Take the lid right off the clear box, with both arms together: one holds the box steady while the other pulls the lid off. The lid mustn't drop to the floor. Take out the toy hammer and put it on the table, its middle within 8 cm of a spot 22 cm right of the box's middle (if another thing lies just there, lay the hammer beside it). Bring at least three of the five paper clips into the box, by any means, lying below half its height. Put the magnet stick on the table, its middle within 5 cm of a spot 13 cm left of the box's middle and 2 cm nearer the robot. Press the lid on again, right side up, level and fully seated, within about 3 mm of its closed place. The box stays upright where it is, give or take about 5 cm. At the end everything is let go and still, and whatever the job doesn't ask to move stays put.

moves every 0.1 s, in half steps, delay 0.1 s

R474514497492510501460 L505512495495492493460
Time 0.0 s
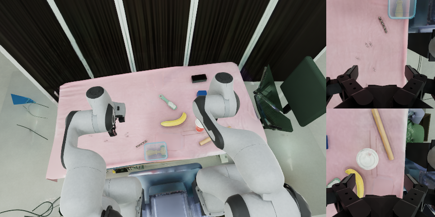C562 R555742366499600498509499400085e565654251 L430742352500600499510499400085e443655235

R448530494484518502460 L511524489488482484460
R436536494481520504460 L514530488486478482460
R422544493475524503460 L516538484481474477460
R414546494473528505460 L518544482477472475470
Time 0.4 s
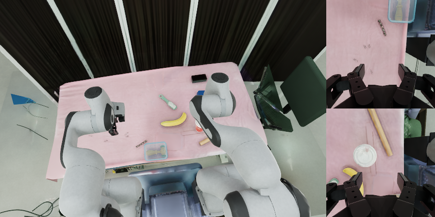C562 R549746366498600493501493400052e564653255 L431744351506600496517495402053e442654237

R424540495475526503460 L516540484479474477479
R420540492473528503460 L516540484477472477489
R416540492471528505467 L518538482477470475500
R424536493475526505477 L518534484479474477500
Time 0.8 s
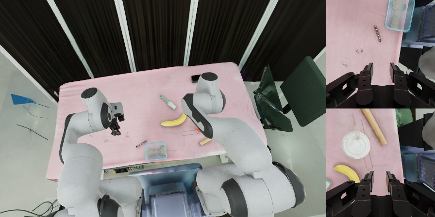C562 R538753365494598483488482402013e563649264 L433750349517598489528484405032e441652242

R420538492473526505487 L518534484477472475500
R416542492471530503500 L518536484477472475500
R424536493473526503500 L518532484479474477500
R418540492473526503500 L518534484477472475500
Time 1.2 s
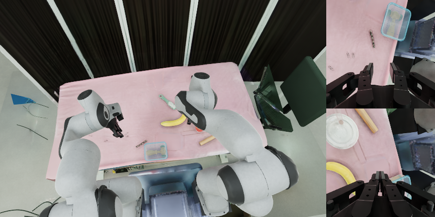C562 R527759363489596473476471407001e561648275 L435755347529594484537473411032e439650248

R414542492471528505500 L520536482477470473500
R422538493475526503499 L518534484479474475500
R420540492471530503499 L518540482477472475500
R416542494469534504499 L523544479473468471500
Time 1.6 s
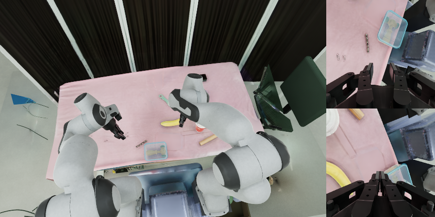C562 R517764362484592464466460415001e558647285 L437759345542589480544461419032e438649254

R410546495465538506499 L527548477472464468500
R408548495463540506499 L527552475470462466500
R408550495461540505499 L525552477468462466500
R406550497461540503499 L525552477468460464500
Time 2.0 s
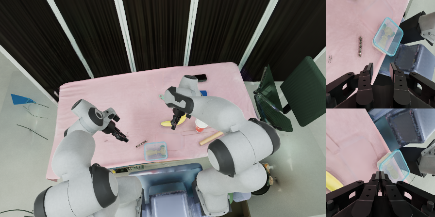C562 R505771361472584454452446431001e556649297 L441766342558579479550445433032e435648262

R406548497461540503499 L525550479468460464500
R406548497463542504499 L527550479470462464500
R406548497463542506499 L527550479470462464500
R407550499465542504499 L527550479470462464500
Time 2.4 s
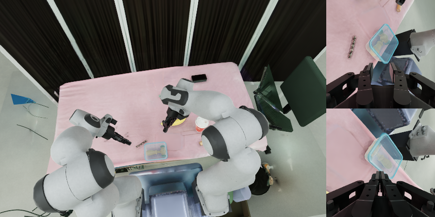C562 R492777359460574445442433453001e553652309 L444773339573566482552429452032e432647272

R409552501465540504499 L524550481472462464500
R407554501465540504499 L524550481472462464500
R409552501465540504499 L523548481476464465500
R417548502469536502499 L522544483478468467500
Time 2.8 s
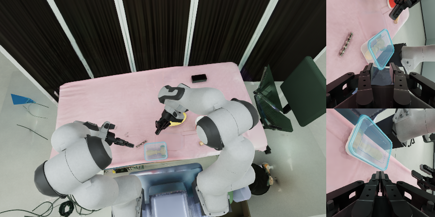C562 R480783358446562443438425477001e550656320 L447780337585552489548416473032e429649284

R431542502474530501499 L518536486483474472500
R453528504484520500499 L518534488483474472500
R471516507492512499499 L517532490485474472500
R483508508496508498499 L515530490487476474500
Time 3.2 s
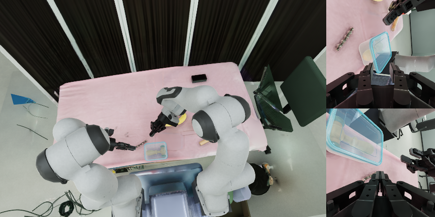C562 R473788358439555443437423492001e547660326 L449785335591541496541409487032e425652294

R487502506498506498499 L511524493492482479500
R489502505 L509520493492484481500
R490502503 L508516497494484483500
R492504501 L508516499494484483500
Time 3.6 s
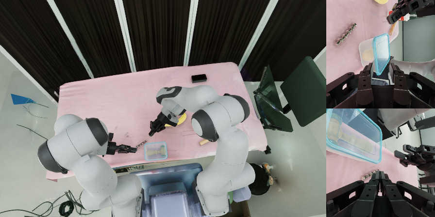C562 R472788358439555444437423494001e547661327 L451788333594535501535406496032e422655301

R494504499 L508516499494484483500
R496504498 L508518497494484483500
L508516499496486483500
L506510501497488488500
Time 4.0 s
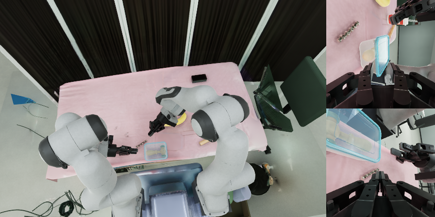C562 R471788358439556444436423494001e547661327 L452791332595530506530405502032e421657305

L504506502501492490500
L502502504503494492500
L501498506503496492500
L501498508503496492500
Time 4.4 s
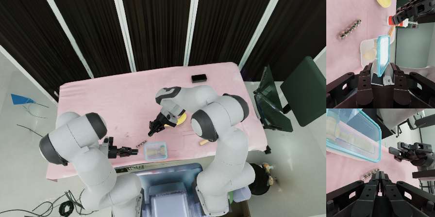C562 R471789358439555444436423494001e547661327 L452791332596528507528404503032e419658308

L499500506503496494500
L500504504
hold
hold
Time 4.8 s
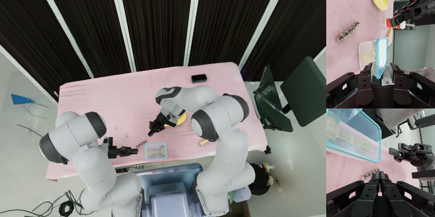C562 R471789358439555444436423494001e547661327 L452791333596526509526403503032e419659309

hold
hold
hold
hold
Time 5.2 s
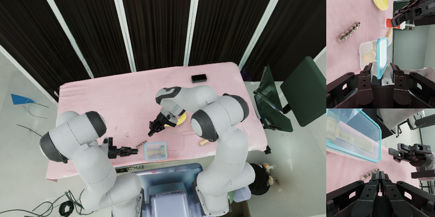C562 R471789358439555444436423494001e547661327 L452792333596526509525403503032e418660310

R494518497 L520510498
R489538493 L538524499
R483558488 L551530496
R480566485 L554532490
R481556488 L542530487498504504500
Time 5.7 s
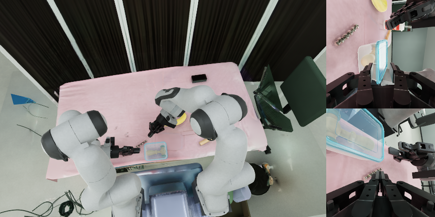C562 R470794357439556444435424495001e545663330 L457793334597523511523403502032e419661312

R483548490 L532526486497504506500
R485538494 L524522489497502508500
R484532496 L519518490499502508500
R484528496 L520516488499502508500
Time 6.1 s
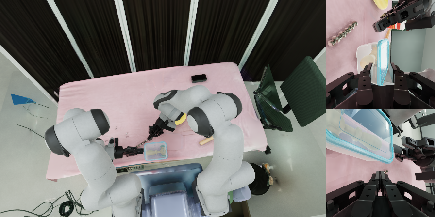C562 R469800355439556444435424495001e544666333 L461795334597523511523403502032e420663315

R486520498 L516514488499502508500
R491514495 L512514487499502508500
R493508491 L510514487499502508500
R494506487 L508512487497502508500
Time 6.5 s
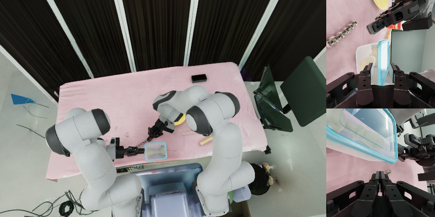C562 R468803354439555444435424495001e543668335 L462795334597523511523403502032e420663315

R496504481 L508512487497504508500
R498504482 L508512487497504508500
R500504484 L507508489499502506500
R501504490 L505504493
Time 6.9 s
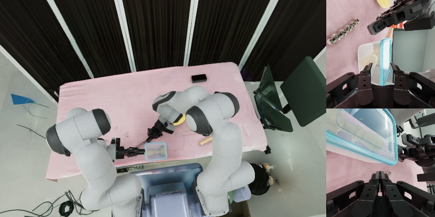C562 R467803353438555444436424496001e542668335 L463797333596525510525403503032e421663316

R501502492 L502500496500500502468
R501500494 L498496500500500500468
L498496504502500500472
L498494504502500500482
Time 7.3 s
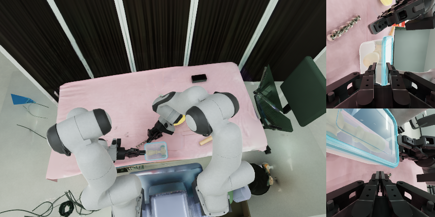C562 R467804352438555444436423495001e542668335 L463797333596526509526403503010e421663316

L496498502500500500491
L496502500498500500493
L496502500498500500493
L496502500498500500493
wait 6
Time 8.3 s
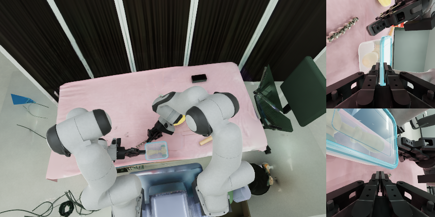C562 R467803352438555444436423494001e542668334 L463797333596526510526403502007e421662315

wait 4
R501502492 L497500506
R502502484 L497498512
R502506482 L498498520
R502508482 L497498526
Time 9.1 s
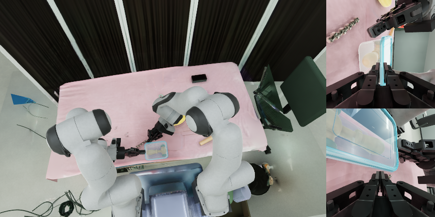C562 R468803351438555444436423495001e542667334 L463797333596526510526403503007e421662315

R502508482 L497496524508500501493
R502510482 L499492524514500502493
R502512482 L499490522520500502493
R502512480 L499486522526500503493
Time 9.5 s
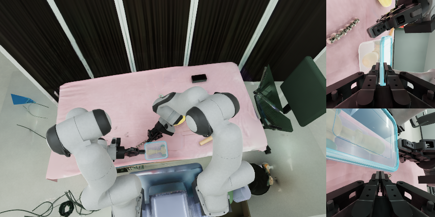C562 R468804351438556445436423495001e542667334 L463797333596526509526403502007e421662315

R502514480 L499484522530500504493
R502514480500494500499 L500480520532498502493
R502516480498494500499 L500478520534498502493
R502518480498494500499 L500476520536496502493
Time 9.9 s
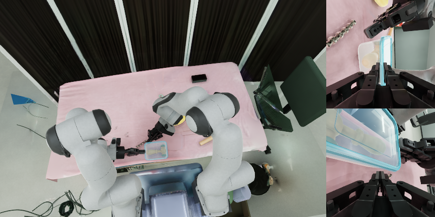C562 R468804351438556446436423495001e542667334 L463796333596526510527404495007e421662314

R502518480498494500499 L500476520536496502493
R502520482 L499476522536494502493
R502520482 L499474522536494502493
R502520482 L499474522536494502493
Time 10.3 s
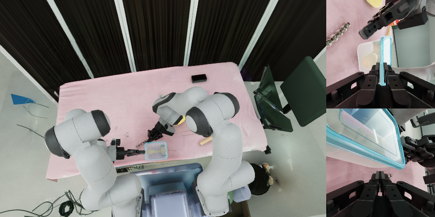C562 R468804351438556445436423494001e542667334 L463795332596525511527405484007e421661313

R502520482 L500474520538494505493
R502520484 L500472518538492503493
R502518484 L500472514536492502493
R502512486 L501476510534492502493
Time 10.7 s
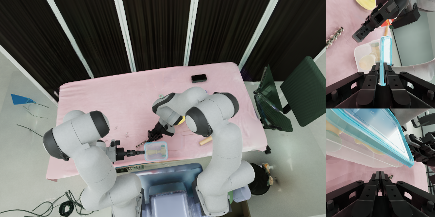C562 R468805350438556445436424494001e542668334 L463793332596525514528408472007e420660311

R501506492 L501480510528492503493
L501484512522492503493
L500486514516492502493
R501496506 L502488514514492502493
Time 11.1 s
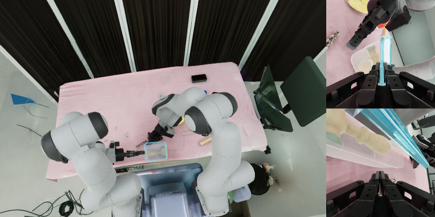C562 R468807348439556443436423494001e541669335 L462792331596524516528410466007e420659309

R501494508 L504490515512492501493
R501494510 L505490513510494501493
R499494510 L505490507508496501493
R499494510 L505492505506496501493
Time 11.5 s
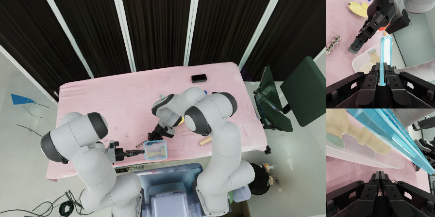C562 R468807347440556443436424493001e541669335 L462792333595524519530412463007e420658308

R499494510 L506494501
R501494508 L504496498
R501494506 L504498497
R502496504 L502500496
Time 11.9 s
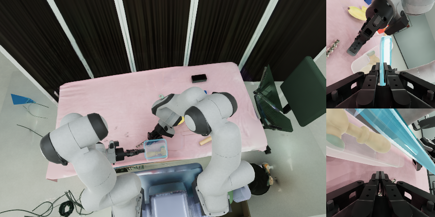C562 R468807348439556444436423493001e541669336 L463791333595524521530413462007e421658307

R502496500
hold
hold
hold
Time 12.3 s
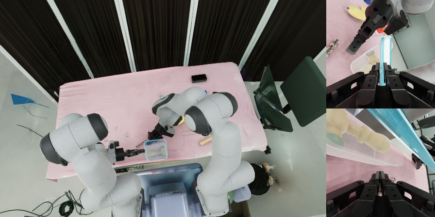C562 R468807349439555443436423493001e542669336 L463791333595524521530413462007e421658307

hold
R505486525502496496499 L501494494
R508474549507490495499 L501488490
R517446573515478492499 L496452485488502499493
R524424584521470490499 L488418482480502496493
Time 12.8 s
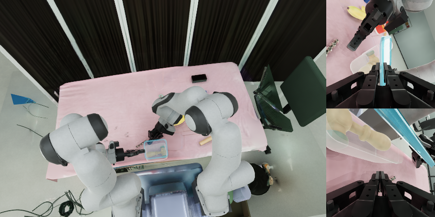C562 R470804353443558442435425488001e542668335 L463790333595524521530412463007e421656304

R519432561521468490499 L458424485473500493493
R510446535521468490499 L433440490469498488493
R501466510519470490499 L414462492468494484493
R496484498519470490499 L404484492464494482493
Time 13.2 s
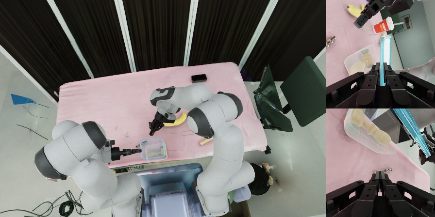C562 R473794362456567440435430469001e543664331 L456782331595524520529407475007e421653295

R495490493517470490499 L396496493462496479493
R495490495517470490499 L394504493460498477493
R494492497513480494499 L422508493470502480493
R494490497513480494499 L421510490474502483493
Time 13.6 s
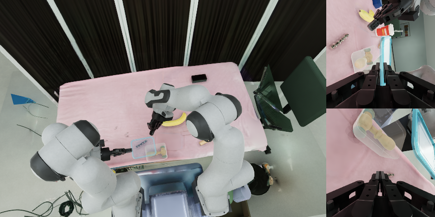C562 R473793362469574440437437454001e542663328 L442781332595521522524403491007e416654297

R496488498515478494499 L417510486476502483493
R496486498517474492499 L403506484478500483493
R494488497513480495499 L419504486482500486493
R493488495513480495499 L415504484488500486493
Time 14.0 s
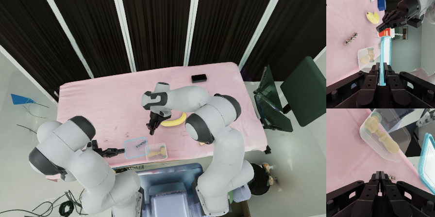C562 R474791362478579443441442443001e541662325 L431782331595520523520402500007e411658302

R495488493515478494499 L414502481491500489493
R495488491517474492499 L404502480493498489493
R493490493513480494499 L420502482493500491493
R491490491515480496538 L416502480493498491493
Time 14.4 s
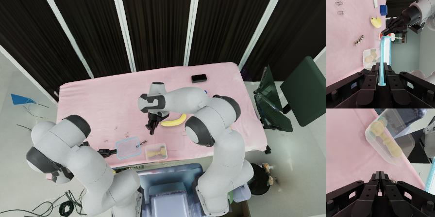C562 R474790361487583446446449433001e540660323 L419783330595519526519402502007e406662304

R491490489515478494538 L412500479495498489493
R493490489517474494535 L402500478495498489493
R491492489515480496526 L420500478495500489493
R490492481515478496516 L416502478495500491493
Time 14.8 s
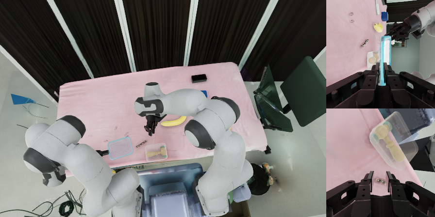C562 R474788360496587451452455424032e539659320 L407783329593519530519402503007e401665305

R491494475515476496507 L414502477495500491493
R492496467517474494500 L404502476495498489493
R492498467515480496500 L422502476495500489493
R490498463517478496500 L418502476495500489493
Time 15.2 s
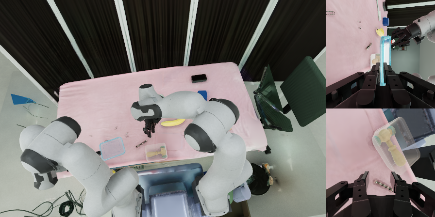C562 R474787358505590456460462417039e538658317 L396783328592519534519402503007e395668305

R493500461519476496500 L414502476495500489493
R491502459521474496500 L404502474495498489493
R490504465516480498500 L420502476495500489493
R490504463516480498500 L416502476495500489493
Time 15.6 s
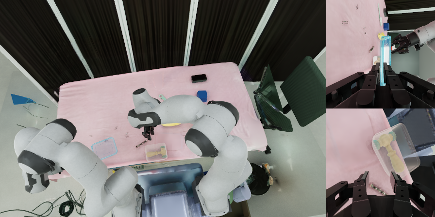C562 R474786353514592463468469410039e538656313 L384784327591519538519402504007e390673305

R492504463518476498500 L414502476495500489493
R491504461518474498500 L404502476495498489493
R490504465516478500500 L422502478495500489493
R489502456518474498500 L448502484495502489493
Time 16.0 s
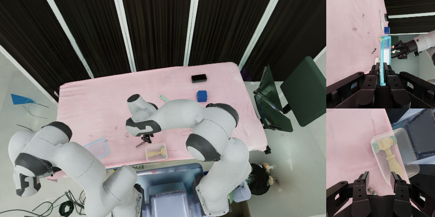C562 R473786349521593471478476405039e537655309 L373784325589519541519402505007e385677304

R490502448523466497500 L471502488495504489493
R489502442525462495500 L487502492495504489493
R487502440525464495500 L493500495495504489493
R488502446520468498500 L495498495497504490493
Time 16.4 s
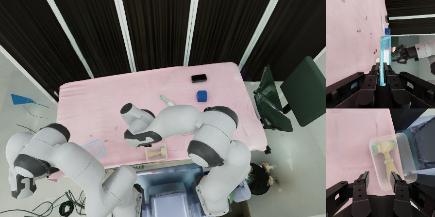C562 R473786343530594485493487401039e537654305 L370785324589519541518402505007e382679304

R490502463514478502500 L495496495497504492493
R493504471512480503500 L495498495497504494493
R493504477510482503500 L495500493497502496493
R493504475510482501500 L497500494
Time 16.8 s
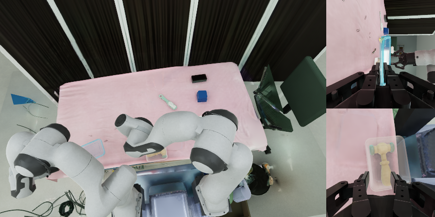C562 R473785339534594495503493400039e537653301 L369784324590516540515401506007e381681304

R490504469510482501500 L499498492
R489506473508486503500 L501498494
R491506477505492505500 L502498498
R492504483503494506500
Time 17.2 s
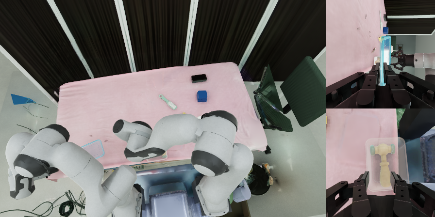C562 R473785337536593500508497400039e537653300 L369784323591516539514401507007e380682304

R492504487501496506500
R492506487501496506500
R492506487501496506500
R494506487501496506500
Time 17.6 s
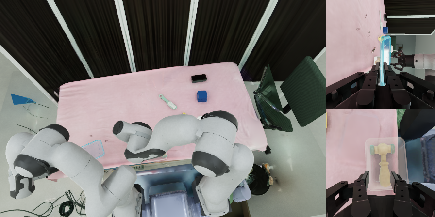C562 R472785337535594501509498400039e538652300 L369784323591516539514401507007e380682304

R495502489
R499500494
hold
hold
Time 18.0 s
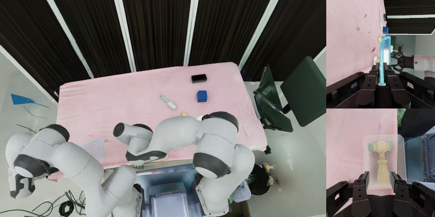C562 R472786335533594502511499401039e538652299 L369784323591516539514401507007e380682304

hold
hold
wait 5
R502520496496496502500
R507538493493492505500
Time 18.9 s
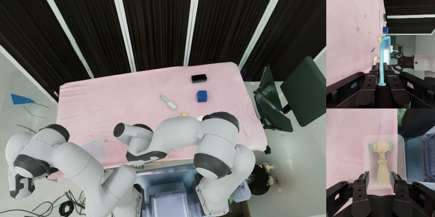C562 R472786335533595502511499401039e538652299 L369784323591516539514401507007e381681304

R512554487491490507500
R516566488489488509500
R513570492491490505500
R508566497494494503500
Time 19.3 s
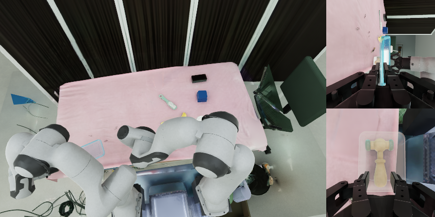C562 R474793333529596501515497401039e537653300 L369784323591516539514401507007e381681304

R502558502496496502500
R497542508
R497536510
R497532510
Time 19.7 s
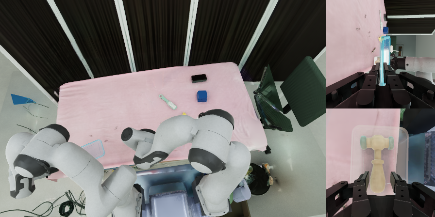C562 R474799332528596500517495402039e535654303 L369784323591516539515401507007e381681304

R497532510
R497532508
R495526507
R495526507
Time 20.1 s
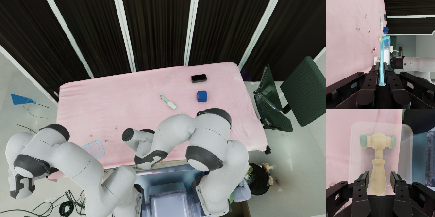C562 R474802332527596500517495402039e533655305 L369784323590516539515401507007e381681304

R495526507
R495522507
R495520507
R495516507
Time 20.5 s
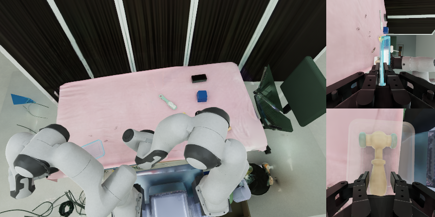C562 R475804332527596499517495402039e532656306 L369784323590516539515401507007e381681304

R493512507
R493510509
R493510509500500498461
R493508507500500498461
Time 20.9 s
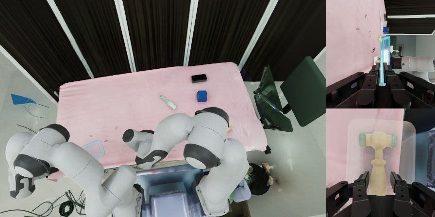C562 R475804333527596500517495402037e532656306 L369784323590516539515401507007e381681304

R493506505500500498464
R496502503500500498472
R498502500500500498472
R500502500498500498472
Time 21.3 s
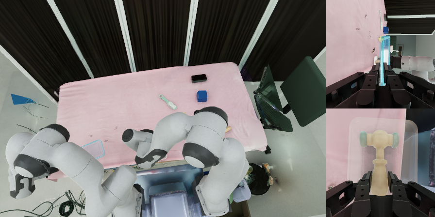C562 R474805334527596500517495402028e531657307 L369784323590516539515401507007e381681304

hold
hold
hold
hold
hold
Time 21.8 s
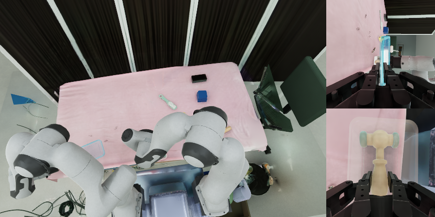C562 R474805334528596500517495402028e531657307 L369784323590516539515401507007e381681304

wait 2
R502492498
R502486498
R502468498
R502450498
R502426498
R504404498
